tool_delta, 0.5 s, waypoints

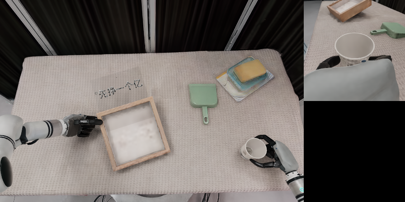R 364 824 144, -87 44 23, 25 0 97, 62, tips 7 84 131, 0 137 147, -7 86 89, -22 89 75, -39 89 66. L -198 797 247, 100 9 4, -9 95 29, 43, tips -30 91 124, -21 128 146, -5 80 81, 14 85 86, 29 89 67. Camera 871, -1 92 39, 100 1 0

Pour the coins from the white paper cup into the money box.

R515499495500500499497 L501500500500500500457t500500500i500500500
